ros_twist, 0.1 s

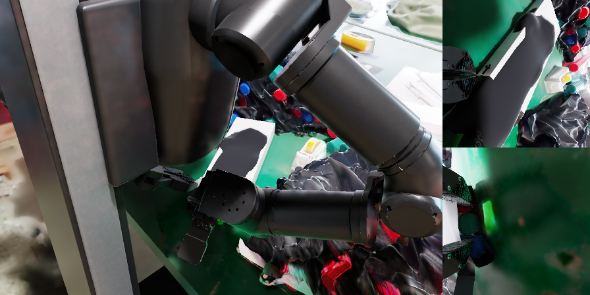R 120 -7 25, 49 49 -72, -46 85 27, 50. L 134 92 24, 78 -29 -55, -35 -94 0, 1. Camera -402 -561 716, 57 59 -57, 72 -70 0

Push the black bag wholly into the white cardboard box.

right_twist: {linear: {x: 0.007, y: 0.008, z: 0.000}, angular: {x: 0.00, y: 0.00, z: 0.00}}
right_gripper: {position: 0.050}
left_twist: {linear: {x: 0.000, y: 0.000, z: 0.000}, angular: {x: 0.00, y: 0.00, z: 0.00}}
left_gripper: {position: 0.000}
